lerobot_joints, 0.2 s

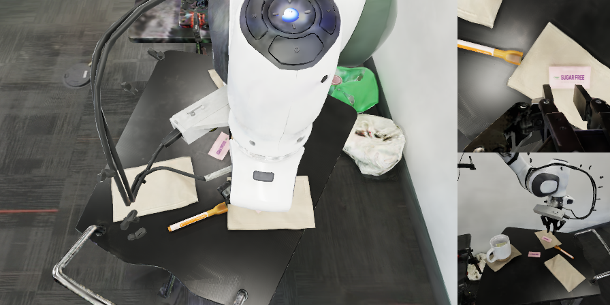R joints -3 36 5 -102 -4 138 -33, 658 16 80, -1 0 -100, -59 81 0, 30. Camera 831 -27 557, -46 0 -89, 1 100 -1
{"j1.pos": -3.3, "j2.pos": 35.9, "j3.pos": 5.1, "j4.pos": -101.9, "j5.pos": -4.4, "j6.pos": 137.8, "j7.pos": -32.9, "grip.pos": 34}

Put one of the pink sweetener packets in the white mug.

{"j1.pos": -3.8, "j2.pos": 35.9, "j3.pos": 5.5, "j4.pos": -101.8, "j5.pos": -4.4, "j6.pos": 137.9, "j7.pos": -33.0, "grip.pos": 34}
